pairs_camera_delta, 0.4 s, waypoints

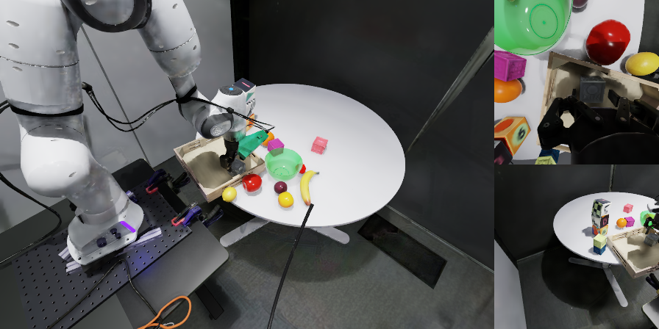R -47 1 940, 1 65 76, -63 59 -51, 78. Camera 758, 0 -67 -75

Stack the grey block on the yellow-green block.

position x=+2 y=+15 z=+15 rotation rx=-0.5 ry=-0.2 rz=-0.4
